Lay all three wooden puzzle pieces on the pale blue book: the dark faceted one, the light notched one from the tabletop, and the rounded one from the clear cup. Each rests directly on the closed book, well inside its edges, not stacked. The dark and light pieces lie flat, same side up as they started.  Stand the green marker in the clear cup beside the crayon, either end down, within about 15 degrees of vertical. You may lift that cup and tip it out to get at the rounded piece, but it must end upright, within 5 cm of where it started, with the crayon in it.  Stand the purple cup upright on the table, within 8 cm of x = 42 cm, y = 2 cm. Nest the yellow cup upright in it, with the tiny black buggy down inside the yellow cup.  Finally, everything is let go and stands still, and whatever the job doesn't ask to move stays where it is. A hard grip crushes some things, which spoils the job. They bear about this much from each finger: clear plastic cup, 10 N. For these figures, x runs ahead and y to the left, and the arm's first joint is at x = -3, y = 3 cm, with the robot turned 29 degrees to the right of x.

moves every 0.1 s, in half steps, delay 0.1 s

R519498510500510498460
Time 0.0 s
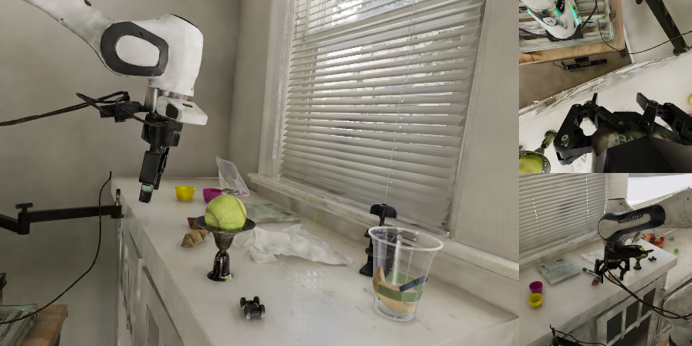C508 R447544423483598507489490599088e360443360

R537498521497522495460
R563494536494548491461
R581492547489570486471
R592490550485584485481
R594490550483590485491
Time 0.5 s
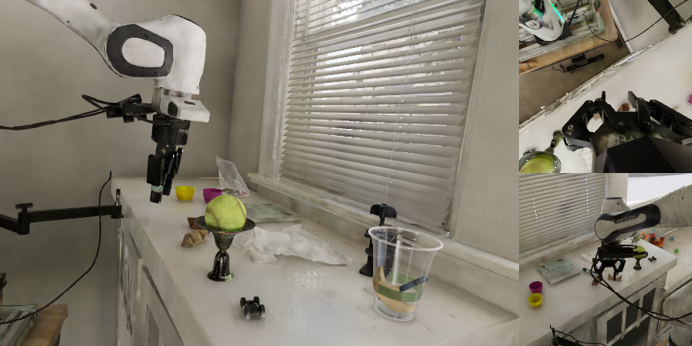C508 R454544428489599509512493599050e362442363

R593492546483584487500
R591492545483578489500
R579494539487556495500
R568494533491540496500
R550496522496522499500
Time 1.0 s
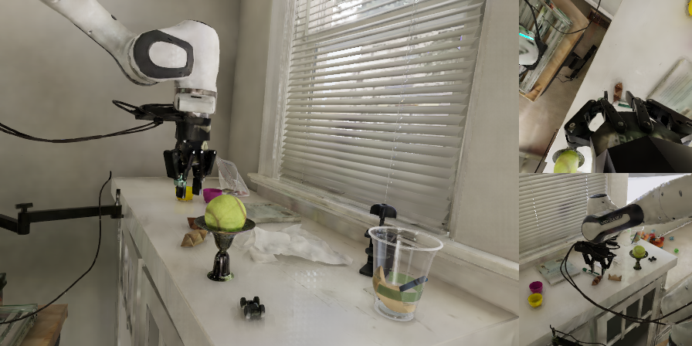C508 R468542436499600502557499582046e371440372

R535496513496512499500
R524496505498508498500
R517494503497506496500
R513494501
R512494500
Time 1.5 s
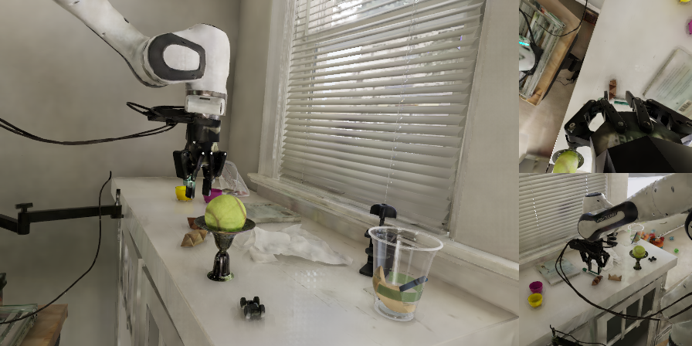C508 R471543437498600501561500579046e376439373

R510494500
R508496498
R504498499
hold
hold
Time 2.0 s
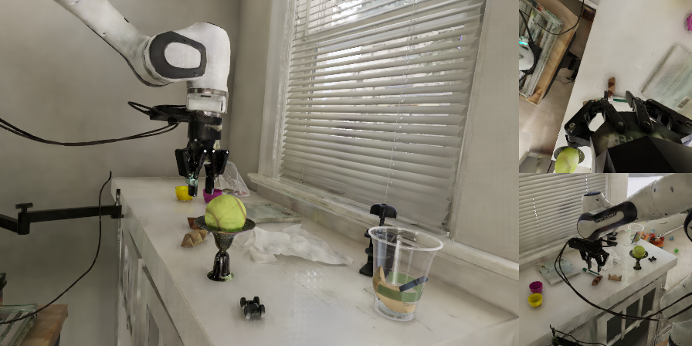C508 R472542437500600500562500579046e376439374

hold
R500522492500516502500
R501542485500532502500
R501566484500532500500
R497582484500526500500
R493576487500516500500
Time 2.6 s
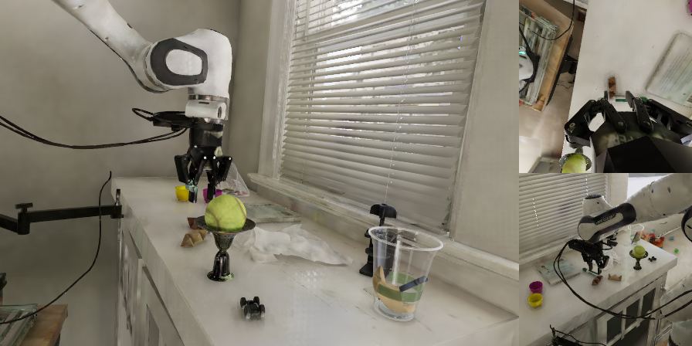C508 R473547436500600500571500570046e378439375

R492564491500508500500
R494546493
R496536493
R496524493
R496516493
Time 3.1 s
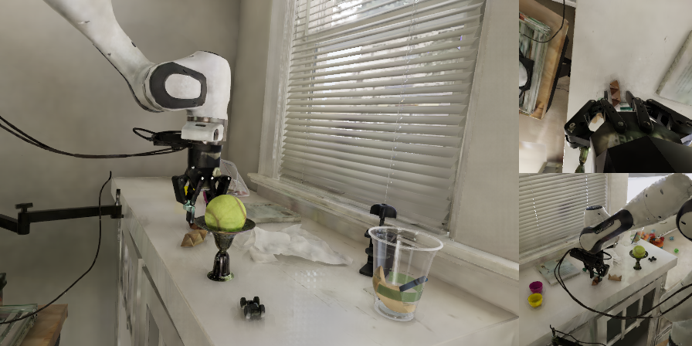C508 R473557436499600501575501567046e383439376

R496510493
R496506493
R494506493
R494506493
R494504493
R496502493
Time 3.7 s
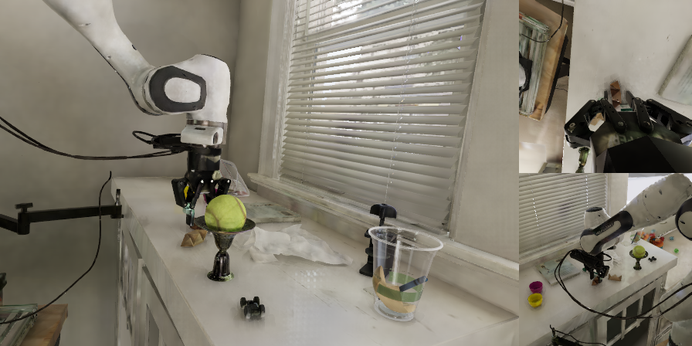C508 R473558436499600501575500567046e383439376

R497498495
R499496496
R499496496
R500496498
hold
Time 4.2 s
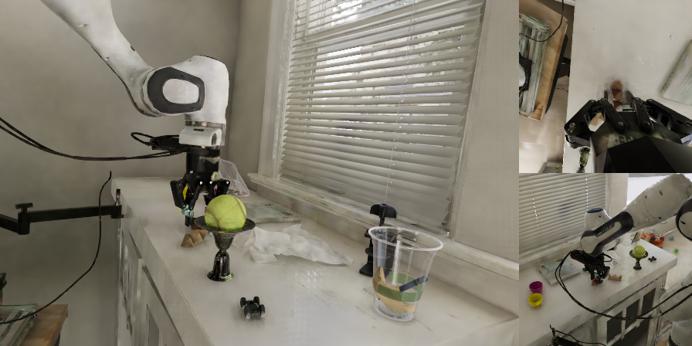C508 R472558435500600500575500566046e383439376

hold
hold
hold
hold
R500500500500500500460
R500500500500500500460
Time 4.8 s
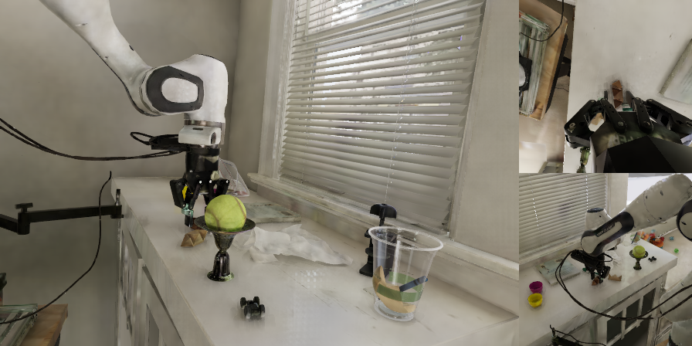C508 R472558435500600500575500566044e382439376

R500500500500500500460
R500500500500500500467
R500500500500500500476
R500500500500500500479
R500500500500500500479
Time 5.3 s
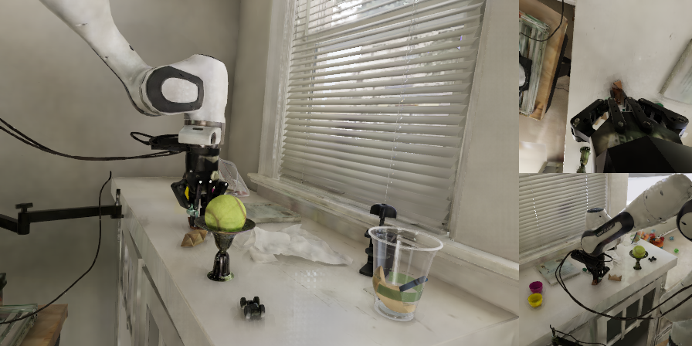C508 R472558435500600500575500566020e382439376

R500500500500500500479
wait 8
R506480509
R513460516
R545442548500506500490
R569430578498512502490
R593436603499520506490
R609450622500524510490
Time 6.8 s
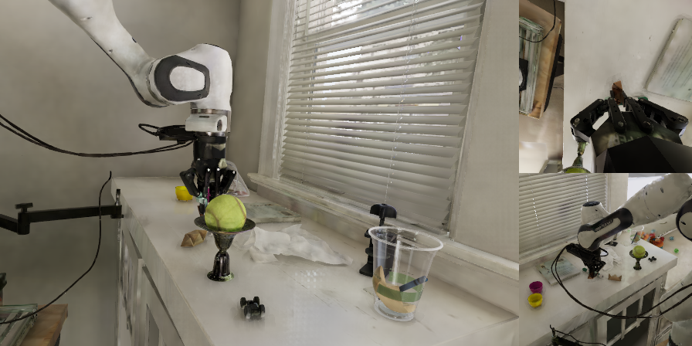C508 R478550440504600500577497564020e385440377

R621470630500526512490
R628482635501528514490
R628492635503528514490
R624494636503526514490
R607498623501522514490
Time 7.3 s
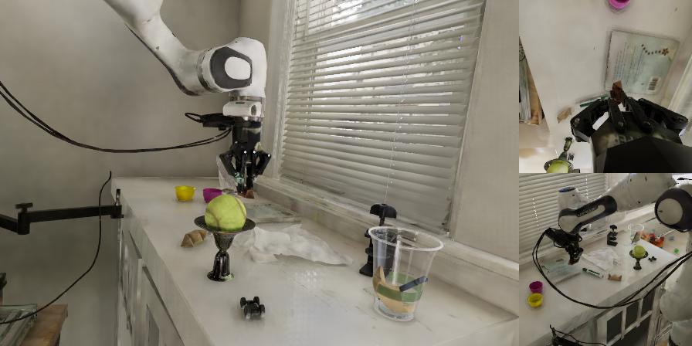C508 R498542461505600500586495551020e408444382

R594502609500518512490
R575506585499512513490
R560508565498508511490
R539508541498504509490
R523508524497502507490
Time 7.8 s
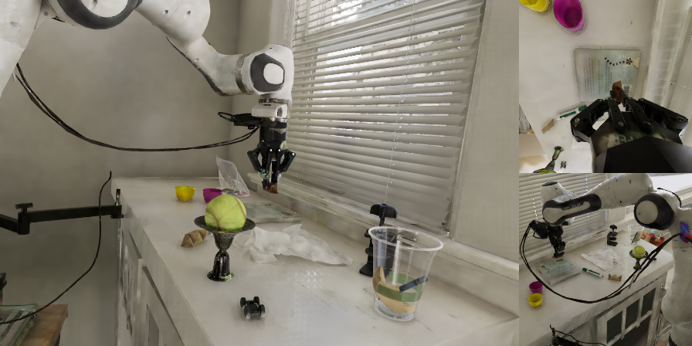C508 R512541477503600502590497543020e428455389

R511508512497502507490
R505506505495502507490
R502506502495502505490
R500506502495500505490
R500508502
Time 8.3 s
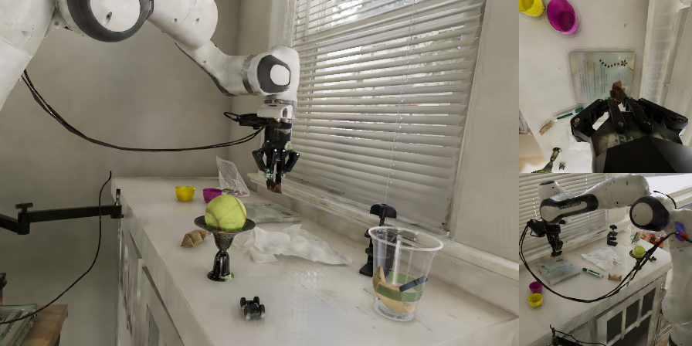C508 R514541479501600501591499542020e431459392

R500508502
R502504502
hold
hold
hold
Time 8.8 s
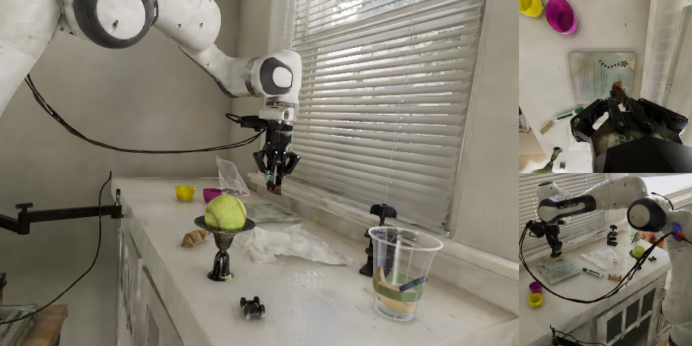C508 R515542479499600500591501542020e432460393

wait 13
R499520496
R499540494
R499558494
R505570497
R509564502
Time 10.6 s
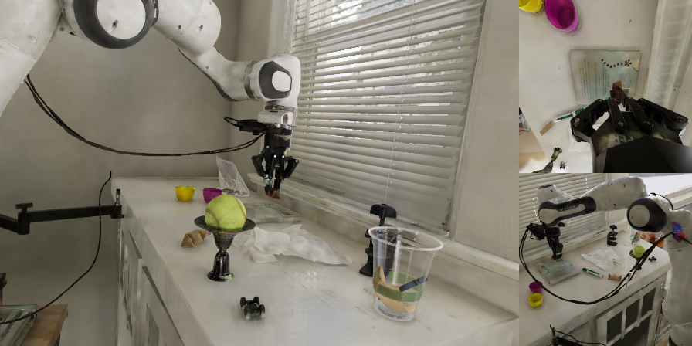C508 R514546478499600498590502543020e433460393

R509556506
R510546510
R511538512
R513528512505500497490
R513520512505500497490
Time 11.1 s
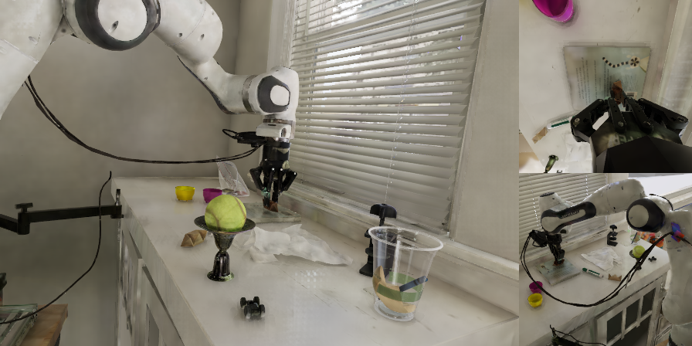C508 R513553477498600498590502543020e433461393

R513516512
R513514512
R513512512505502497514
R513512512505502497513
R508512509504502499513
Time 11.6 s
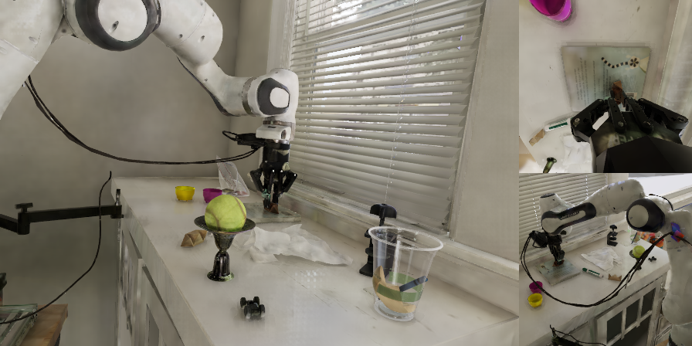C508 R514554478500600499590501543026e434461393

R506510507502502500507
R503506505
R501502504
hold
R500496502
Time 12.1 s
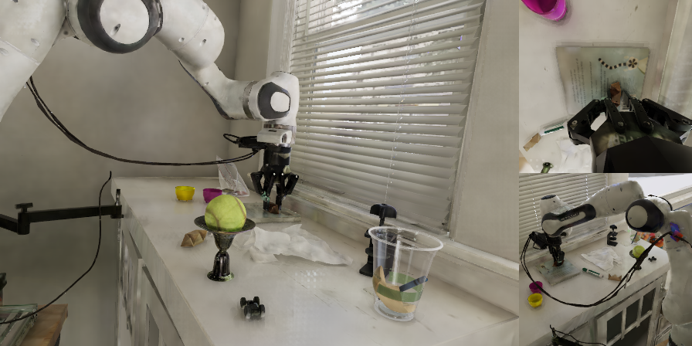C508 R515556479500600500590500543033e434462393

R500496502
R500496502
R500496502
R500496502
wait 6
R499474494
R496448493
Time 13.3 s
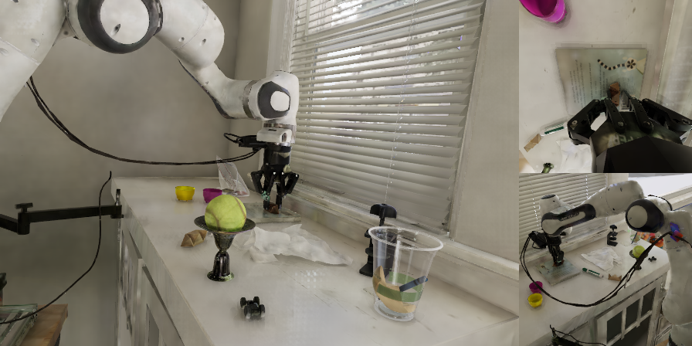C508 R515555479500600501591500542033e434461393

R472432453498508502512
R443424414498518502512
R414438373501534504510
R393454338498546502500
R381474320498556502500
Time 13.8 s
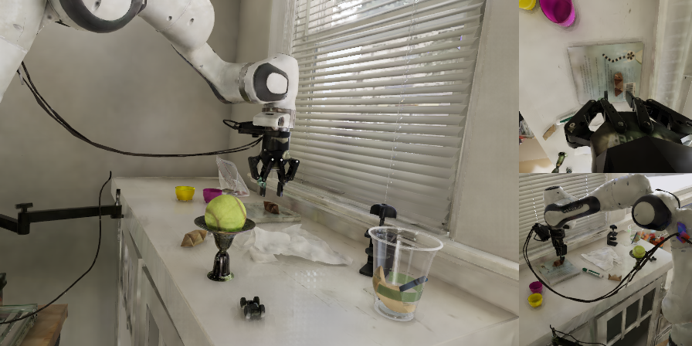C508 R511545471500600501594500533046e426455389

R376488317500562498500
R374498318501566496500
R377502319501566496500
R380506323501564496500
R385506330501560494500
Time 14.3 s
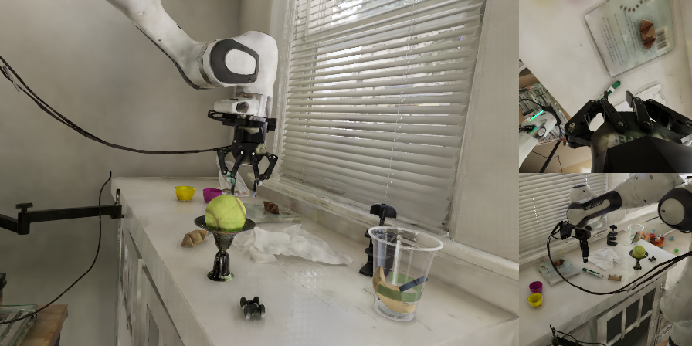C508 R493541442497600499600503496045e400441378

R397508350503550493500
R408508370503542493500
R428510400505528493500
R443510424505518493500
R464510452505510495500
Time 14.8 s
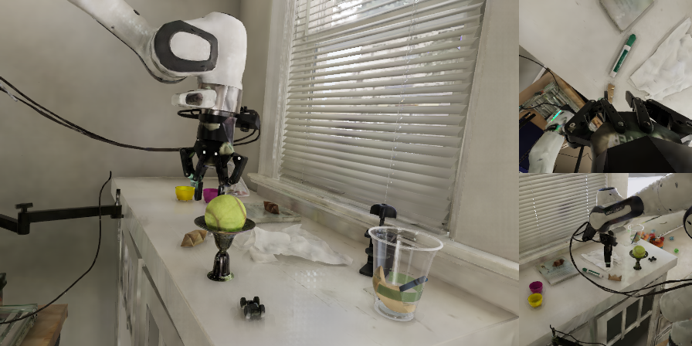C508 R478541418498600498595502470045e376439372

R478510472505506495500
R489510486505502497500
R494510493
R497510495
R499510494
